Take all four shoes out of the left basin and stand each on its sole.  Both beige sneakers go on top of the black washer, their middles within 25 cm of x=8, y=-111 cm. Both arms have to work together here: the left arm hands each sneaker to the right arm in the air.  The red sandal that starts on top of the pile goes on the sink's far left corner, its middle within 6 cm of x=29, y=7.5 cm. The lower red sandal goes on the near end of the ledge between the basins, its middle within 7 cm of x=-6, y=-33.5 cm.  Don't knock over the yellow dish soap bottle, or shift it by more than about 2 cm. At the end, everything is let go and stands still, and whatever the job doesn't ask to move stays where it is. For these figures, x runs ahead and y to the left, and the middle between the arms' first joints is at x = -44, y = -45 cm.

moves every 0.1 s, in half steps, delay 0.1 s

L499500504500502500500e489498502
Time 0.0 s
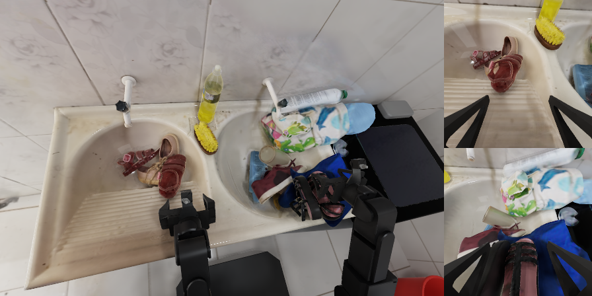C563 R612640305487564576598497519099e642661213 L500653284487562577598497518100e505662179

R496502499 L500494512502510500500e464490505
R496502499 L498496522500520500500e425478510
L484500528497524504500e389464515
L474500530495526505500e370446520
L466508520489526504500e364432517
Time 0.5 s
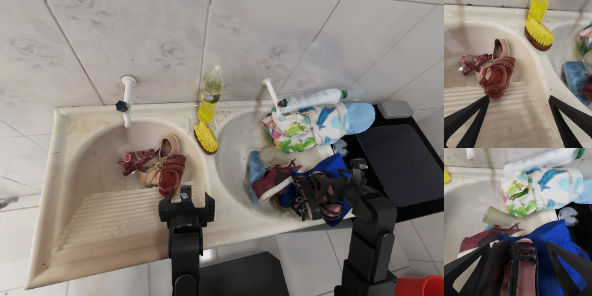C563 R612640305487564576598497519099e642661213 L501653289504562578600493501100e489655180

L449514511485520503500e366418511
L435516502483514505500e375410506
L428518494481510504500e388406501
L427514490481504502500e411414499
L435508489485500503500e433430497
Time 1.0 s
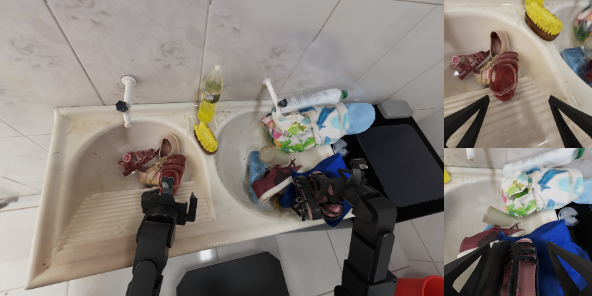C563 R612640305487564576598497519099e642661213 L488657288515572567599490489100e463638182

L454502493491500502500e462454497
L480500498e484480499
L494500501
hold
L498496502
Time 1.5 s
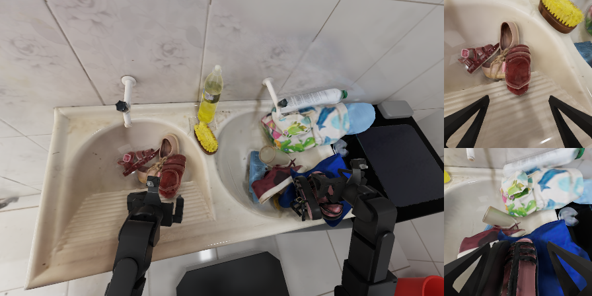C563 R612640305487564576598497519099e642661213 L483657287514575565599490490100e456630181

L498496502
L498496502
L498496502
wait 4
L506514511
L510526522
L512542533500502500493
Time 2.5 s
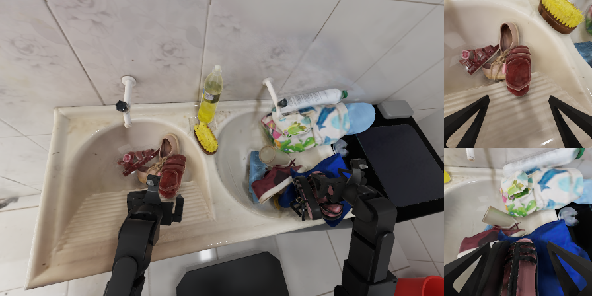C563 R612640305487564576598497519099e642661213 L482658288514575565599491490100e456630182

L519552538501502496493
L514550533
L511544527
L512532525
L514528523
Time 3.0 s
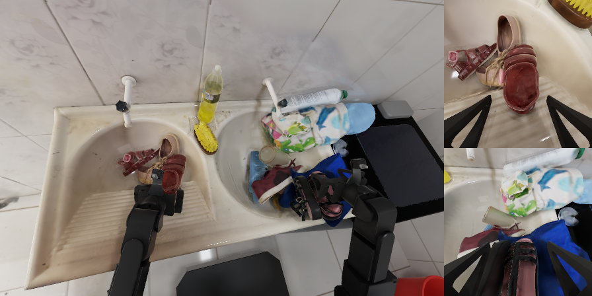C563 R612640305487564576598497519099e642661213 L483667296514575565599491489092e459633188

L514524521
L512524521
L511516514
L511508506
L512502502
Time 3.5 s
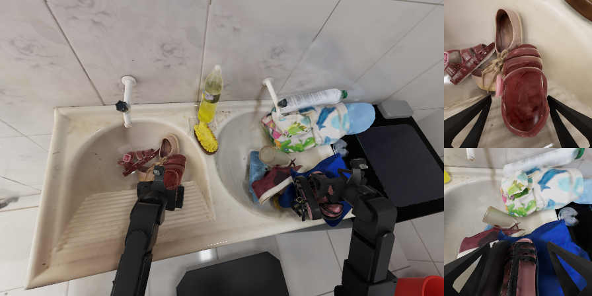C563 R612640305487564576598497519099e642661213 L483672299514575565599490489092e461634191

L514502503
L514502503
L514502503
L512502502
L508500502
hold
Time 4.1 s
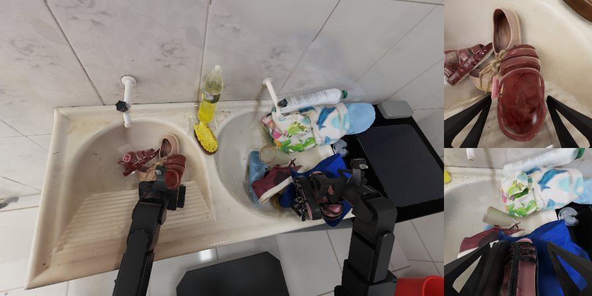C563 R612640305487564576598497519099e642661213 L484672300515575565599490489092e461635192

hold
hold
L500500500500502500460
L500500500500502500460
L498500500500500500460
L498500500500500500460
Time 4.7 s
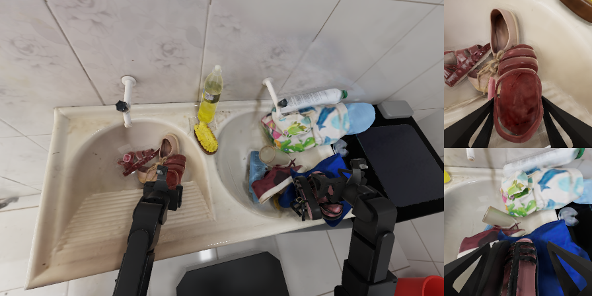C563 R612640305487564576598497519099e642661213 L485672300516575565599490488068e461635192

L498500500500500500460
L498500500500500500460
L497488495
L495478493
L490458486
L487436483502498502490
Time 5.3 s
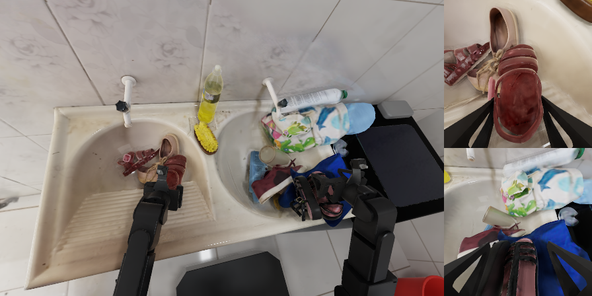C563 R612640305487564576598497519099e642661213 L486671299516576563599489488068e461634192

L446418496511488508490
L415414508518478514490
L382428520515474515490
L370438528514476513490
L358442540512478512490
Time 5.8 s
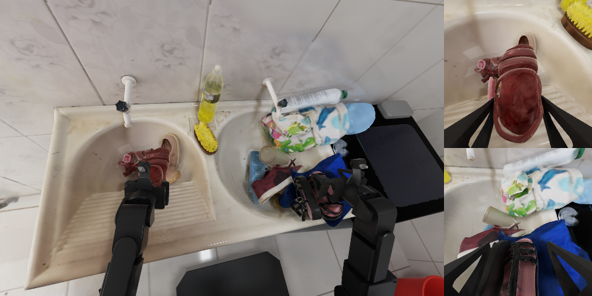C563 R612640305487564576598497519099e642661213 L469656300501571570600497501068e456629190

L344450539510478512490
L342458537508478510490
L343460535506478509490
L345464535505480507490
L345466535505482507490
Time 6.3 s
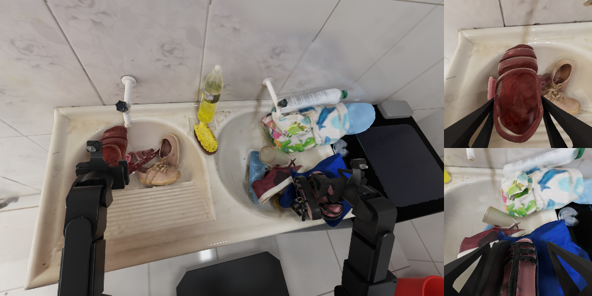C563 R612640305487564576598497519099e642661213 L440648310488566574599504513068e452621197

L368484532503482507490
L393506526499484504490
L441528521498492500490
L475538524
L499530516
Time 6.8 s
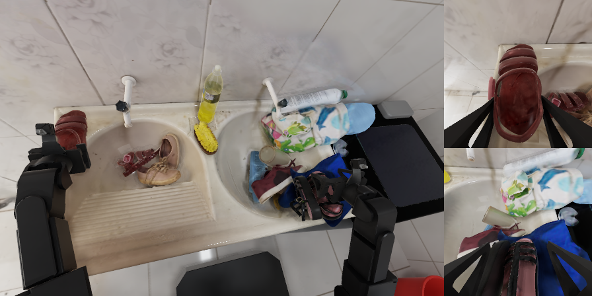C563 R612640305487564576598497519099e642661213 L415647317477562575597507523068e451611207

L504508509
L497490504
L497488504
L495488503
L495486503
L496488501
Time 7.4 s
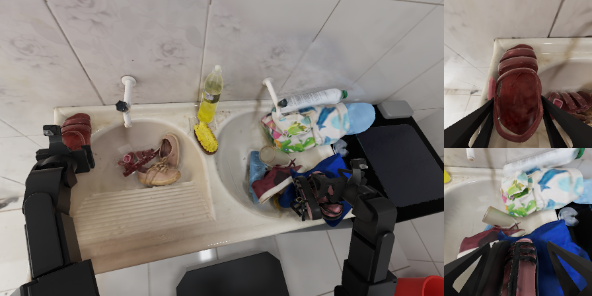C563 R612640305487564576598497519099e642661213 L416650319478564574597506523068e452612210

L498494502
hold
hold
L497508504499502504490
L495520507501502506490
L491532504499502506490
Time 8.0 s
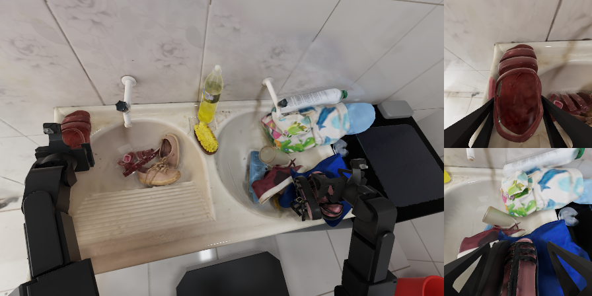C563 R612640305487564576598497519099e642661213 L416649320478561576597509522068e452611211

L495546503497502506490
L501534504
L506518503
L504506501
L506502503
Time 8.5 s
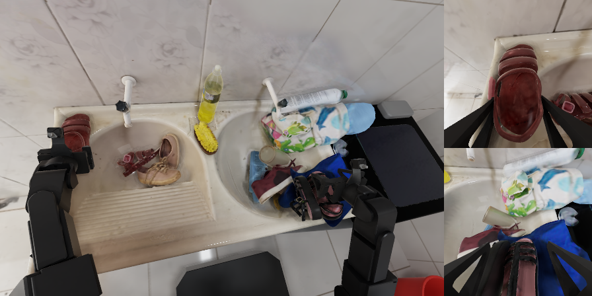C563 R612640305487564576598497519099e642661213 L413655320476561575597512521068e453610213

L506502503500502500526
L506502503500502500526
L504502503498500500523
L504508499498500500505
L506508499
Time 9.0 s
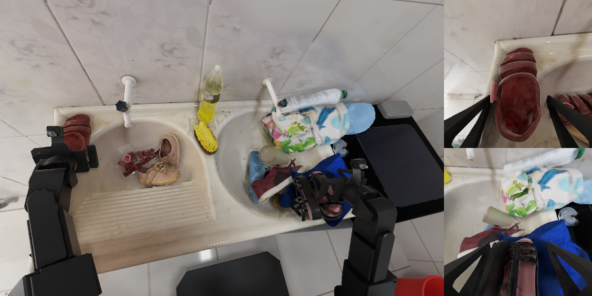C563 R612640305487564576598497519099e642661213 L414653321476561576597512521092e453610213

L504510499
L504506499
L502506498
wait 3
L498488489
L498478477
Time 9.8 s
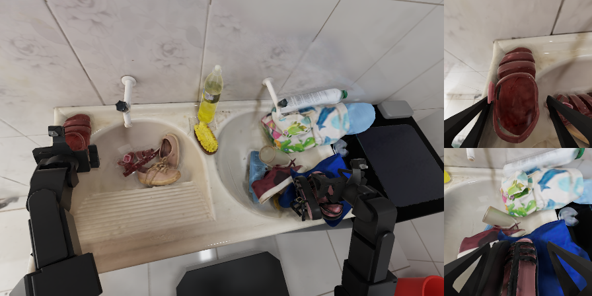C563 R612640305487564576598497519099e642661213 L414654321476561575597512520092e452610212

L508456457502504502500
L504434438503506507500
L524416441510526524491
L546412452514544535491
L563438467512552543488
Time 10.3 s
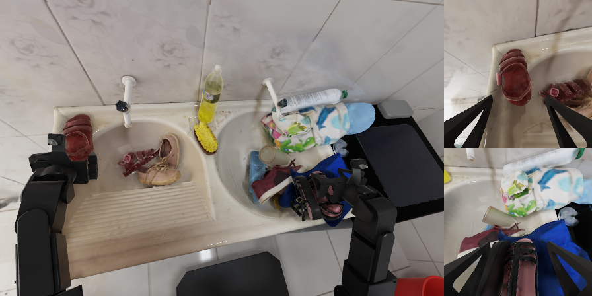C563 R612640305487564576598497519099e642661213 L421644311482559579598520508086e448612199

L563462480510554545493
L572496498506554542491
L569516509504552542495
L573528522505550540493
L572522536509550538495
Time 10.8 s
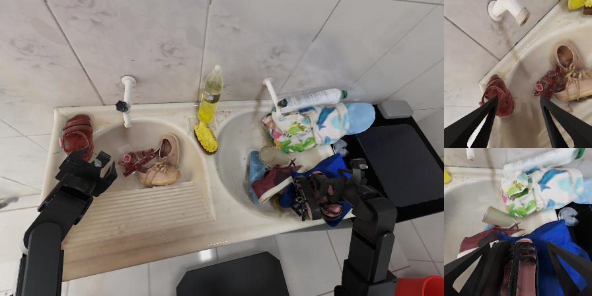C563 R612640305487564576598497519099e642661213 L440642310504549587575556465069e444607193

L579532546509550536493
L585550553505550536500
L584560551503550537494
L577554554507548538500
L568548550506544534495
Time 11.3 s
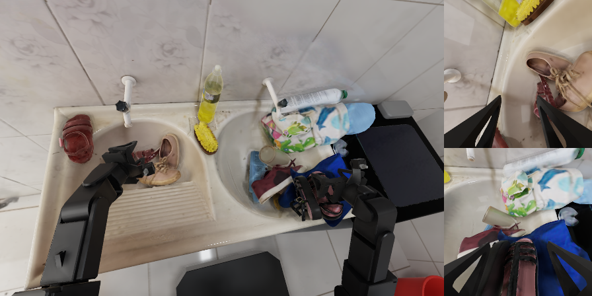C563 R612640305487564576598497519099e642661213 L465652323532547582520581445057e449606209

L559550544502538531500
L534534533502526523500
L518522522501516515500
L496510511500506510500
L487504504
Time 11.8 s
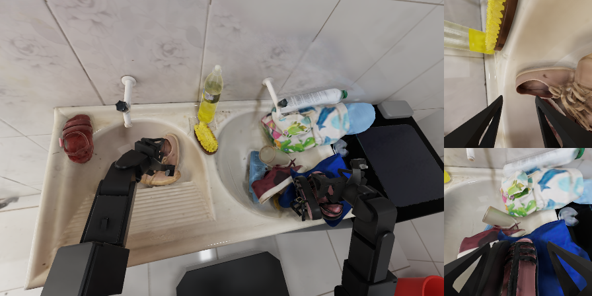C563 R612640305487564576598497519099e642661213 L477660330543552574492584446054e456606222

L487498502
L489496502
L489496502
L489496502
L492498500
L494500501
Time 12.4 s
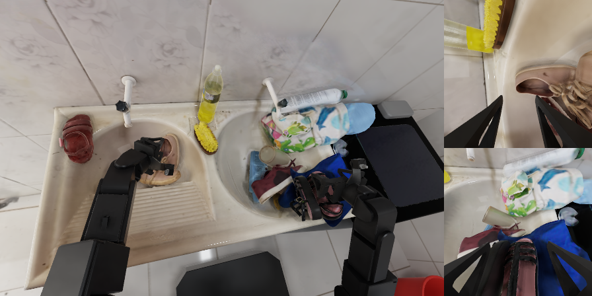C563 R612640305487564576598497519099e642661213 L476660330542552574492584446054e457605223

L494500499
L496500499
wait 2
L511508514504498501500
L525518529506498501500
L532530535
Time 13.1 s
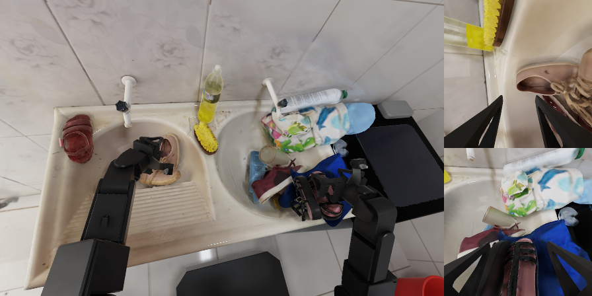C563 R612640305487564576598497519099e642661213 L476661332540551576492585447054e458606225

L534532537502502498500
L516524532
L505522527
L502520521
L506518522
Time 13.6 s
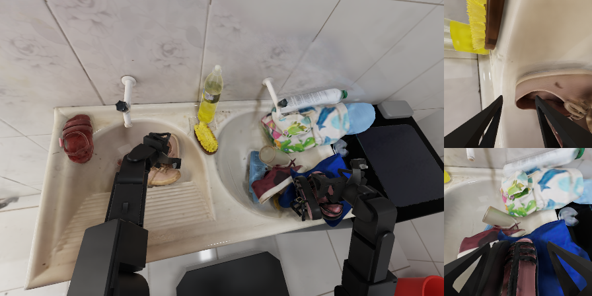C563 R612640305487564576598497519099e642661213 L480666340541550576491585449054e466608233

L506512513
L503506507
hold
hold
hold
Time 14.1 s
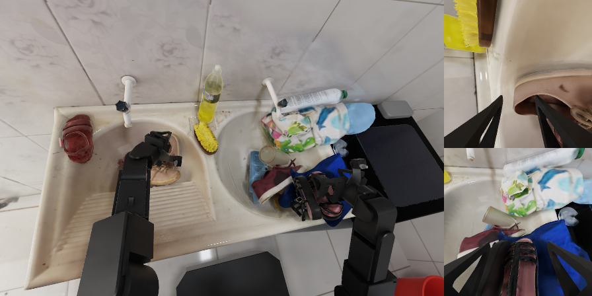C563 R612640305487564576598497519099e642661213 L481668341541550576492585448054e469608236

L504502501
L504502501
L504502501
L506500501
L504500501
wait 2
L502500500500500500460
L502500500500500500460
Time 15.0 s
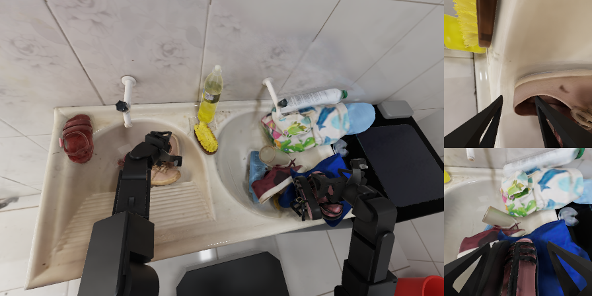C563 R612640305487564576598497519099e642661213 L481668341541550576492585448047e469608236

L502500498500500500461
L502500498500500498482
L500502498500500498488
L498502498498500500488
L500500498500500498488
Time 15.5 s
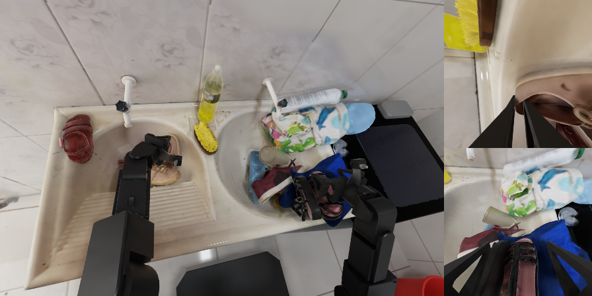C563 R612640305487564576598497519099e642661213 L481667342540550577491586449013e469608236

R495498495502498498500 L499492496
R492494490505496497500 L498476498
R481486482507494493500 L503446496
R473482472510492490500 L506428491500500498490
R461478460514486489500 L528408473496494491490
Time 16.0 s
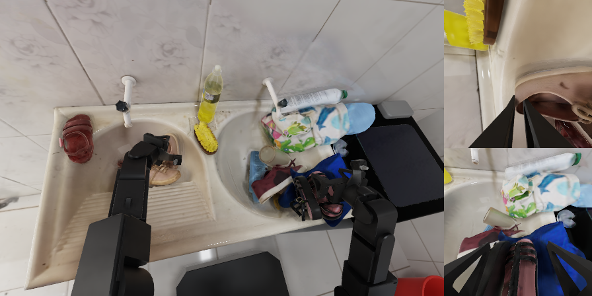C563 R610638304488562578598493521099e642661213 L480665341538552577492584447013e466607233

R454474452517484485500 L545394458491486484490
R445468445519482483500 L555384445493484482490
R442462444521480484500 L560386440492480480490
R438462439521480484500 L558392430489480482490
R436462439521480484500 L551388428491482484490
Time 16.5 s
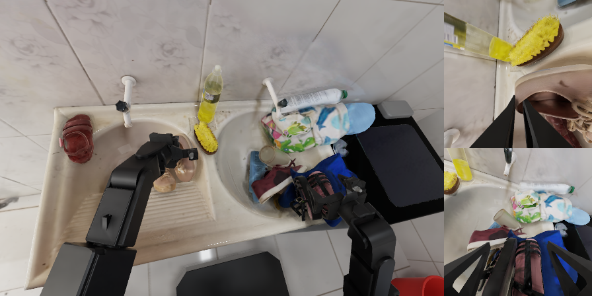C563 R599630293487549586590470530099e642662208 L493642327532560574519572433012e454604219

R430462442521478484500 L514384425496486487490
R429464446522478482500 L488386424502488492490
R424468451524476482500 L476412434502488492490
R422472452524474482500 L492432447502492488490
R419484464522476480500e476504499 L547460468495486475490
